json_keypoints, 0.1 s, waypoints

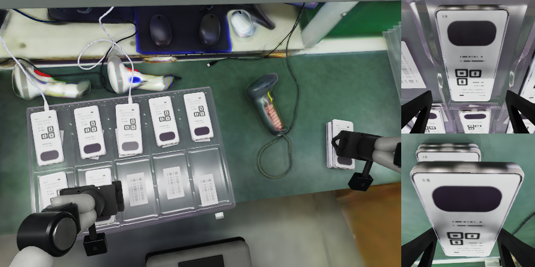R 497 -367 78, 33 -10 -94, 26 97 -1, 62. L 453 298 54, 27 0 -96, -1 100 -1, 79. Camera 400 165 772, 23 -18 -96, -15 -98 15
{"right": {"points": [457.2, -355.2, 190.2, 486.2, -406.6, 78.0, 507.3, -327.7, 77.0]}, "left": {"points": [420.9, 298.0, 169.3, 452.7, 347.2, 53.4, 454.0, 248.1, 54.1]}}

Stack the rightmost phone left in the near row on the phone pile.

{"right": {"points": [462.0, -362.1, 189.4, 497.6, -392.7, 77.1, 508.0, -353.2, 77.0]}, "left": {"points": [422.1, 300.7, 170.2, 453.1, 350.3, 54.4, 454.3, 251.7, 54.5]}}
